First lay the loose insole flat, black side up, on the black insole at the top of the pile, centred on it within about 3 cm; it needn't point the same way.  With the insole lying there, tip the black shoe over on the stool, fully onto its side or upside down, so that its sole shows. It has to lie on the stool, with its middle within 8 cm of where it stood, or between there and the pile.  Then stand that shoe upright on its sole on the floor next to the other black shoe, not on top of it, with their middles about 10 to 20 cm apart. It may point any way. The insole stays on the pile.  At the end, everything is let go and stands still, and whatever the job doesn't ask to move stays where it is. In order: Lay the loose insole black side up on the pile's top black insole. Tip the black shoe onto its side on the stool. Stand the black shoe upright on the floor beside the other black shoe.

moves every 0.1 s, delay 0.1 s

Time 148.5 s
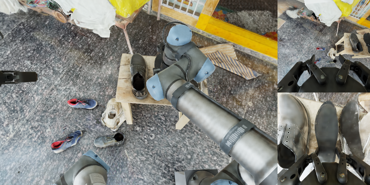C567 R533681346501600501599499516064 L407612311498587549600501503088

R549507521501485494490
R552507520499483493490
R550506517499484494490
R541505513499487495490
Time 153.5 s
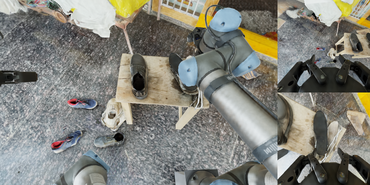C567 R567662350505599510593492535077 L407612311498587549600501503088

R534455474511510508500
R534456474511510508500
R528462478510509507500
R524469482508507506500
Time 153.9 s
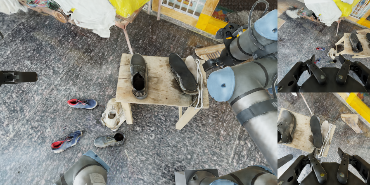C567 R579646341497597524597497522077 L407612311498587549600501503088

R513483490504504503500
R506493495
hold
hold
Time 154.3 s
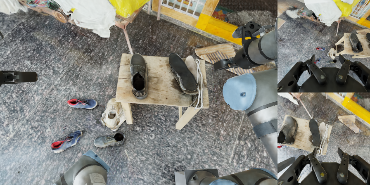C567 R584640337495596529598500518077 L407612311498587549600501503088

hold
L501501502
L505505508499500499500
L511511516498500497500
L518517525497500496500
L526523532497499495500
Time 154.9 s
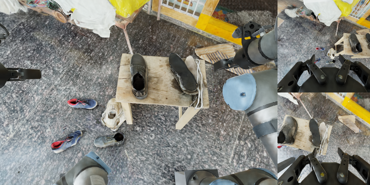C567 R584640337495596529598500518077 L409614315500588548600499503088

L536529538496499495500
L548535541495499495500
L560540542495499495500
L572544540495498496500
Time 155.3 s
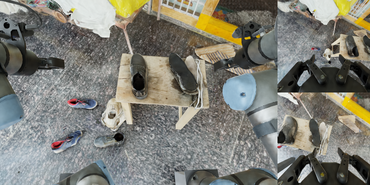C567 R584640337495596529598500518077 L423625329505590543600493505088

L581548535495498496500
L591551528496498497500
L596552519497498497500
L598552509497498497500
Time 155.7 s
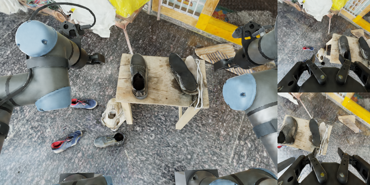C567 R584640337495596529598500518077 L453642341508592538599488508088

L595550500497499497500
L589547492498499498500
L579541486499499499500
L565535484499498499500
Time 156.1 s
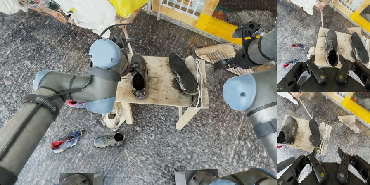C567 R584640337495596529598500518077 L487659341510593536598486510088

L548527485
L529517490
L512508495
L503503499
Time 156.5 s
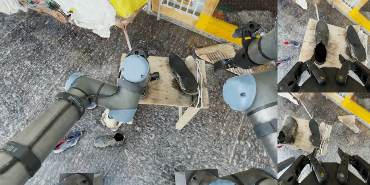C567 R584640337495596529598500518077 L504668337510593536598485511088

L500501500
hold
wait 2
L500502500500500499460
L500505500500500499460
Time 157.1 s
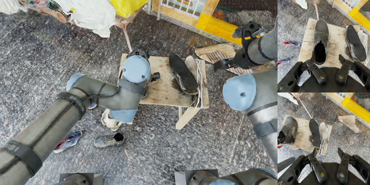C567 R584640337495596529598500518077 L504668337510593536598485511088

L501506501500500499460
L501507501500500500460
L501506501500500500474
L500506501500500500483
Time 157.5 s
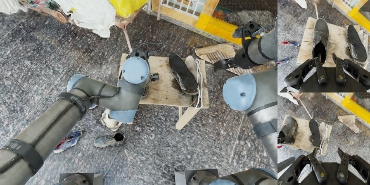C567 R584640337495596529598500518077 L504670337511593536598484511042

L500506501500500500493
L501507501
L501510502
L502513504
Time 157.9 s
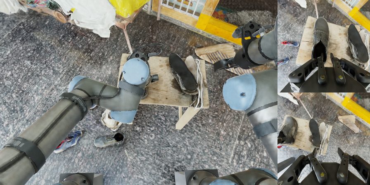C567 R584640337495596529598500518077 L504673337511593536598484511030

L502516506
L502516506
L501514505
L501513504
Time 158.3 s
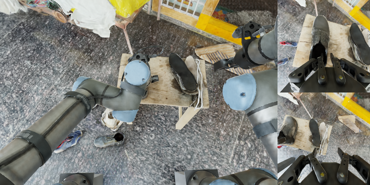C567 R584640337495596529598500518077 L505678339511593536598484511030

L501512504
L501510503
L501508503
L501507503
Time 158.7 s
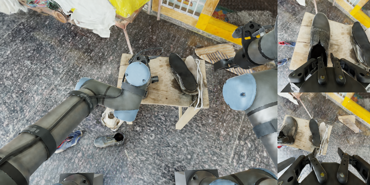C567 R584640337495596529598500518077 L506682341511593536598484511030

L500505502500500500470
L500502501500500500470
L500501500500500500471
L500500500500500500486
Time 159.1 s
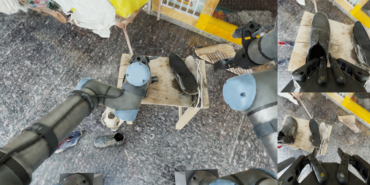C567 R584640337495596529598500518077 L506683341511593536598484511011

L499501500500499500492
L499501500500499500493
L499501500500500500493
hold
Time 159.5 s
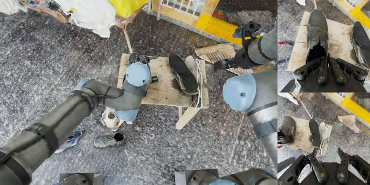C567 R584640337495596529598500518077 L506683341511593536598483512007

hold
hold
hold
L499487500
L499473500
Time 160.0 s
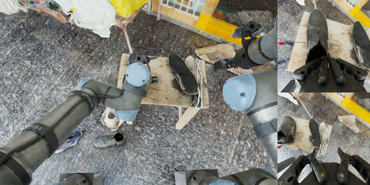C567 R584640337495596529598500518077 L506683341512593536598484511007

L499474501
L500487501
hold
hold
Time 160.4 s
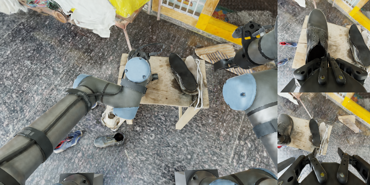C567 R584640337495596529598500518077 L506676341511593536598484511007

hold
L500496501502499493493
L500494502504498486493
L499493502505497481493
L500493502506496480493
L500492502506496479493
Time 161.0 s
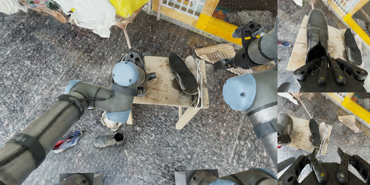C567 R584640337495596529598500518077 L506674342526588540594467512007

L500493502506497479493
L499492502505497479493
L499493502505497479493
L499493502505497479493
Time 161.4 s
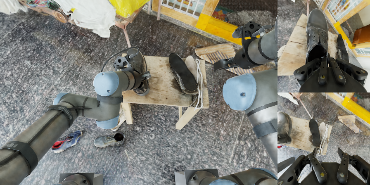C567 R584640337495596529598500518077 L506671343546575548581442513007

L500495502506497479493
L500496502506497479493
L499498502505497479493
L499499502505497479493
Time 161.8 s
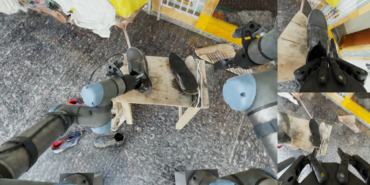C567 R584640337495596529598500518077 L506669343561556555562422510007

L499500501505497479493
L499501501505497480493
L499502501504497481493
L499502501503498486493
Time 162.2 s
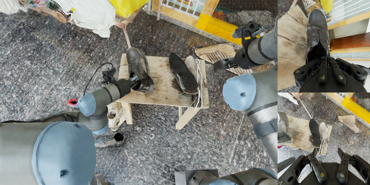C567 R584640337495596529598500518077 L505669344571535561539408506007

L499502501503498487493
L499500502504498487493
L499501502504498487493
L499501501504498486493
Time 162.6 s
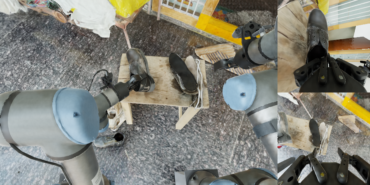C567 R584640337495596529598500518077 L505669344574519564522403502007

L499501501504498485493
L499502501502499489493
L500501501500500496493
hold
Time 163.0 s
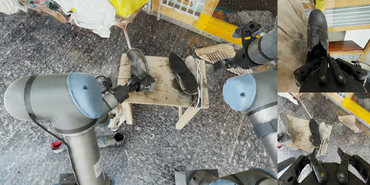C567 R584640337495596529598500518077 L505669345575505566507400499007

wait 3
L500501500
L500502500
L500503500
L500503500
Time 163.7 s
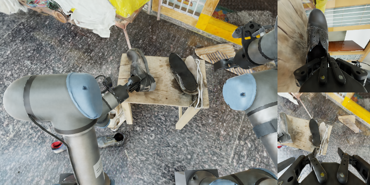C567 R584640337495596529598500518077 L505670345575505566508400499007

L500503500
L500503500
L500504501
L500504501
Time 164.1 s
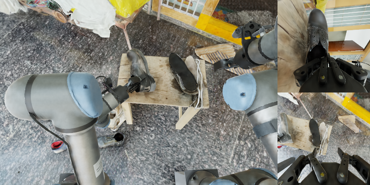C567 R584640337495596529598500518077 L505671345575505566508400499007

L500503501
L500503500
L500503500
L500504500
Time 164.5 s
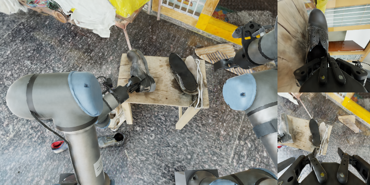C567 R584640337495596529598500518077 L505671345575505566508400499007

L500503501
L500503501
L500500500
hold
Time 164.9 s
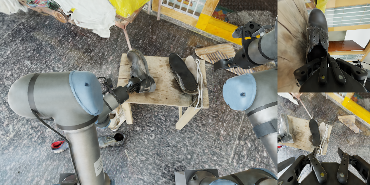C567 R584640337495596529598500518077 L505672345575505566508400499007

L500499500
hold
hold
hold
L500502500500500500537
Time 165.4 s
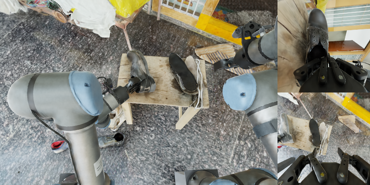C567 R584640337495596529598500518077 L505672345575505566508400499007

L500503500500500500537
L499504498500500500537
L497505498500500500526
L493504494500500500513
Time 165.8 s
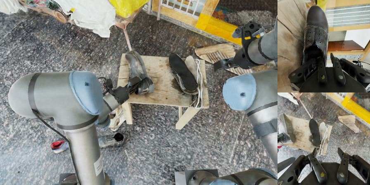C567 R584640337495596529598500518077 L505673344575505566508400499036

L490502492
L490500491
L490500492
L491500492
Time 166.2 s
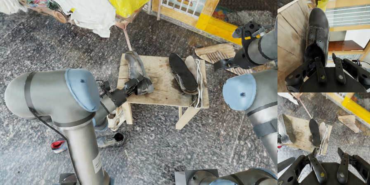C567 R584640337495596529598500518077 L502673342575505566508400499044

L491500492
L492500493
L492499494
L493499495
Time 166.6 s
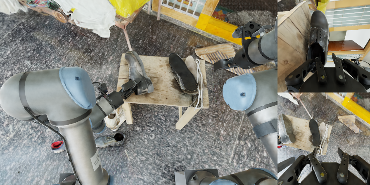C567 R584640337495596529598500518077 L499673339575505566508400499044

L494500496
L495500496
L495500496
L496500496
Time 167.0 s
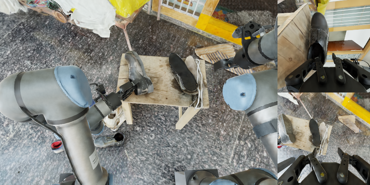C567 R584640337495596529598500518077 L497673337575505566508400499044

L496500497
L496500497
L496500497
L497500498
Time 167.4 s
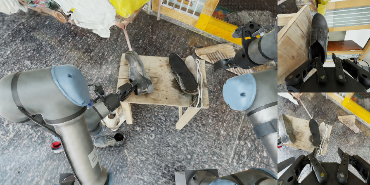C567 R584640337495596529598500518077 L495673336575505566508400499044

L498500498
L498500498
L498500498
L497500498
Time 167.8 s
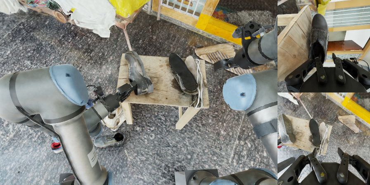C567 R584640337495596529598500518077 L495673335575505566508400499044

L497500498
L497500498
L498501499
L498501499
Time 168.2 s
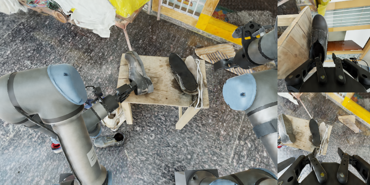C567 R584640337495596529598500518077 L494673334575505566508400499044

L498501498
L498500498
L498500498
hold
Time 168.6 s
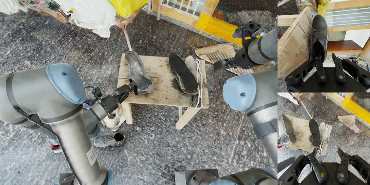C567 R584640337495596529598500518077 L493673334575505566508400499044

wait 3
L503501505
L507502509499499499500
L511502513499498499500
L511502512498498498500
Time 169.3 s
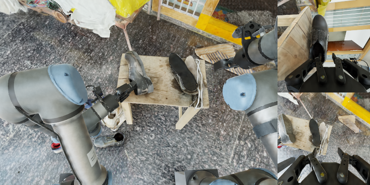C567 R584640337495596529598500518077 L494673336574505567507400499044

L511502512499498499500
L510502511498498499500
L509502511
L508501510499499499500
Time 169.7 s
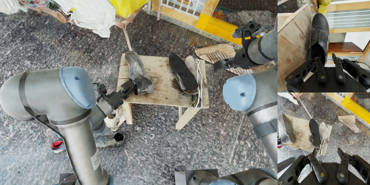C567 R584640337495596529598500518077 L498674340573505569506400501044

L505500506
L505501505
L504501505
L504501504499500500460
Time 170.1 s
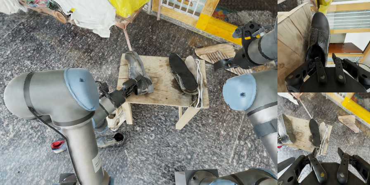C567 R584640337495596529598500518077 L500674342572505569505400502044

L502501502499500500460
L501501500500500500460
L500500500500500500472
L500500500500500499488
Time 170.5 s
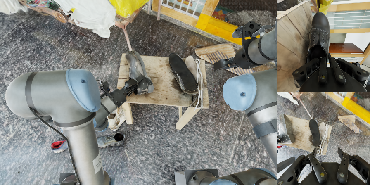C567 R584640337495596529598500518077 L501674343572505569505400502012

L500501501499500499488
L500501500500500500488
hold
hold
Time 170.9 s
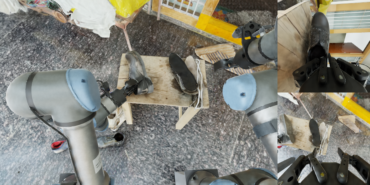C567 R584640337495596529598500518077 L501673343572505569505400501012

hold
hold
L499487501
L499472501
